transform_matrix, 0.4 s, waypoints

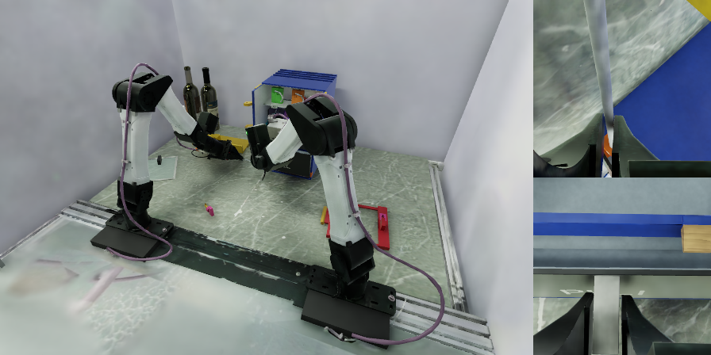R 394 3 95, 96 -3 -28, -3 -100 1, 12. L 435 187 31, 66 -29 -69, 72 -3 70, 4. Camera -447 -266 627, 77 29 -58, 35 -94 0
right matrix: 0.282 -0.030 0.959 0.394 -0.003 -1.000 -0.030 0.003 0.959 0.005 -0.282 0.095; gripper: 0.012
left matrix: 0.221 0.717 0.661 0.435 0.957 -0.027 -0.290 0.187 -0.190 0.697 -0.692 0.031; gripper: 0.004

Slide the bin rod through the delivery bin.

right matrix: 0.281 -0.030 0.959 0.395 -0.001 -1.000 -0.030 0.003 0.960 0.007 -0.281 0.095; gripper: 0.000
left matrix: 0.239 0.715 0.657 0.436 0.950 -0.033 -0.310 0.183 -0.200 0.699 -0.687 0.032; gripper: 0.000
